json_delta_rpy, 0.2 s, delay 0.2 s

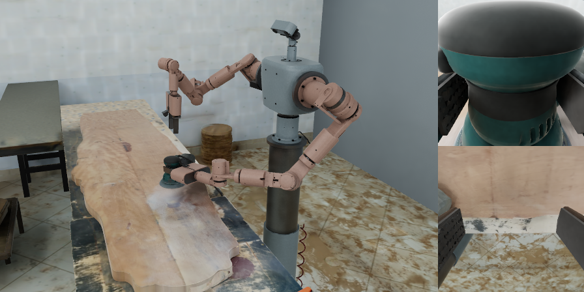R 434 -414 202, 4 0 -100, 1 -100 0, 82. L 521 -117 115, 38 -92 -10, -92 -39 0, 65. Camera 949 1673 886, -32 -88 -34, -94 34 0

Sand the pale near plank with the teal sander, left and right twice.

{"left": {"position": {"x": -0.9, "y": -6.8, "z": 0.0}, "grip": 0.29}}
